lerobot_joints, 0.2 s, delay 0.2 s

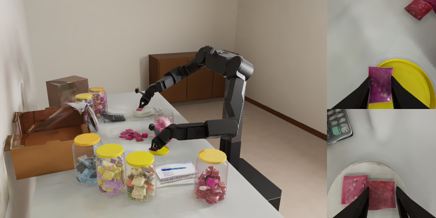R joints -22 58 43 -101 -71 -57 40, 422 -434 56, 49 -23 -84, -43 -90 0, 41. L joints 31 -28 -25 69 34 -40 -50, 526 202 29, 42 -47 -78, -76 -65 -1, 30. Camera 981 1630 809, -32 -88 -34, -94 34 0
{"right_j1.pos": -22.0, "right_j2.pos": 57.9, "right_j3.pos": 43.4, "right_j4.pos": -101.4, "right_j5.pos": -71.5, "right_j6.pos": -56.6, "right_j7.pos": 39.7, "right_grip.pos": 41, "left_j1.pos": 30.6, "left_j2.pos": -28.2, "left_j3.pos": -25.2, "left_j4.pos": 68.9, "left_j5.pos": 34.4, "left_j6.pos": -39.5, "left_j7.pos": -50.0, "left_grip.pos": 30}

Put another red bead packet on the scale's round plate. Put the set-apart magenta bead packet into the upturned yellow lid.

{"right_j1.pos": -22.0, "right_j2.pos": 57.9, "right_j3.pos": 43.0, "right_j4.pos": -101.2, "right_j5.pos": -71.8, "right_j6.pos": -56.4, "right_j7.pos": 39.8, "right_grip.pos": 31, "left_j1.pos": 30.5, "left_j2.pos": -27.5, "left_j3.pos": -25.4, "left_j4.pos": 68.9, "left_j5.pos": 34.4, "left_j6.pos": -39.6, "left_j7.pos": -50.2, "left_grip.pos": 20}
